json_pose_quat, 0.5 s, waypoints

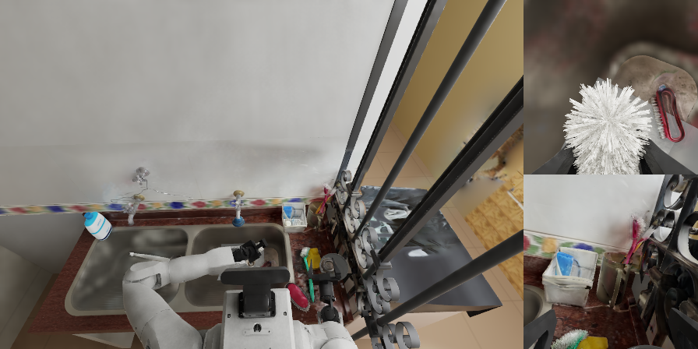R 335 -286 203, 100 -6 6, -7 -98 21, 89. L 509 10 -23, 51 -36 -78, -82 -46 -33, 43. Camera -70 -20 1220, 68 -1 -73, -3 -100 -2
{"right": {"position": [0.335, -0.286, 0.203], "rotation": [0.097, 0.683, 0.054, 0.722], "gripper": 0.089}, "left": {"position": [0.509, 0.010, -0.023], "rotation": [0.010, 0.789, -0.518, 0.329], "gripper": 0.043}}

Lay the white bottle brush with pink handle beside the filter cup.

{"left": {"position": [0.546, 0.104, -0.141], "rotation": [-0.064, 0.766, -0.626, 0.131], "gripper": 0.000}}
